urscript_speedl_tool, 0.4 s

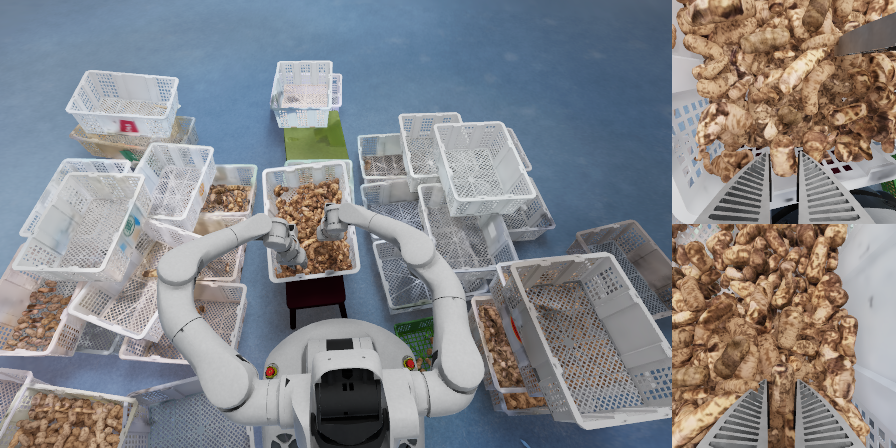R -44 1254 742, -13 94 33, 99 10 10, 29. L -146 1239 605, 12 98 14, 99 -11 -7, 30. Camera 1659, 0 84 54, 100 0 0

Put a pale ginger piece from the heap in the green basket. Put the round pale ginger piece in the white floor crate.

speedl(in_tool([0.000, 0.000, -0.001, 0.00, -0.01, 0.00]), a=5) # right
rq_move(255) # right
speedl(in_tool([0.003, 0.001, -0.001, 0.00, 0.00, -0.01]), a=5) # left
rq_move(255) # left
